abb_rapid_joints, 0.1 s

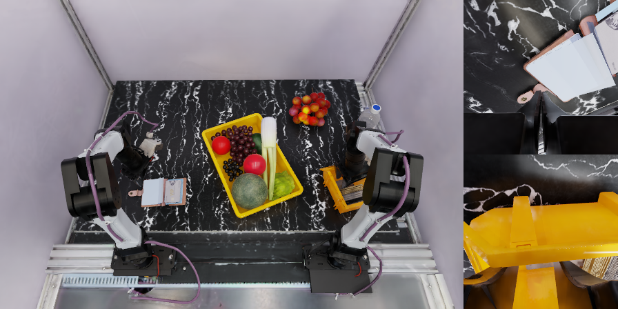R joints -11 100 60 -51 16 63, 261 -376 28, -7 -27 -96, -96 -26 14, 37. L joints 11 98 61 -54 11 43, 254 351 43, 2 -19 -98, -53 -84 15, 0. Camera -172 14 963, 50 1 -86, 0 -100 -1
T_ROB_R: MoveAbsJ [-11.4,100.2,59.7,-51.2,16.2,62.6], vmax, fine, tool0;
T_ROB_R: g_MoveTo 37.2;
T_ROB_L: MoveAbsJ [11.1,97.7,60.7,-54.2,10.9,43.5], vmax, fine, tool0;
T_ROB_L: g_MoveTo 0.0;

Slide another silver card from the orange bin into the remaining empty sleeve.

T_ROB_R: MoveAbsJ [-11.3,100.5,59.2,-50.1,16.3,62.7], vmax, fine, tool0;
T_ROB_R: g_MoveTo 38.3;
T_ROB_L: MoveAbsJ [11.1,97.7,60.7,-54.3,10.9,43.5], vmax, fine, tool0;
